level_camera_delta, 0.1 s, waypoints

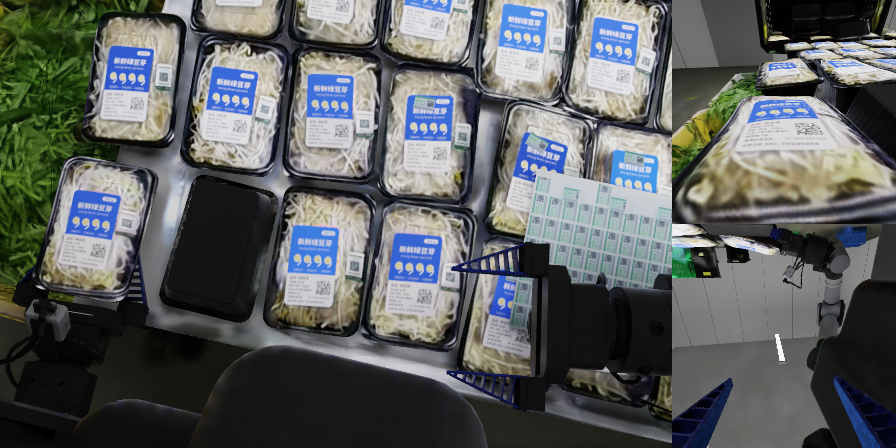R 123 848 50, -100 0 7, -7 0 -100, 103. L -308 1068 155, 17 15 97, 99 0 -17, 99. Camera 1122, 0 98 17, 100 0 0

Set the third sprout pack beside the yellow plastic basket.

R500500500501500500501 L504510503500500500494
